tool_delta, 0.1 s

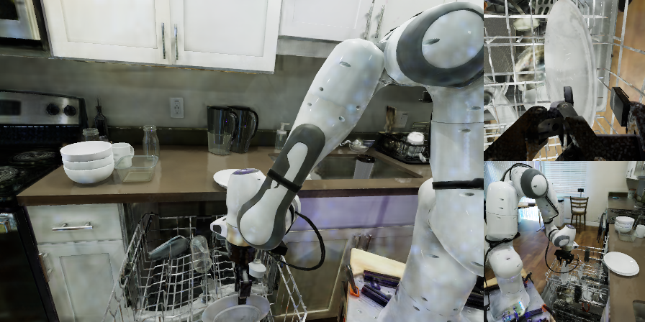R 29 557 476, 2 99 -14, 17 -15 -97, 40. Camera 419, 2 34 94, 100 -6 0

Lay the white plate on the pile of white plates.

R498503510500500500501
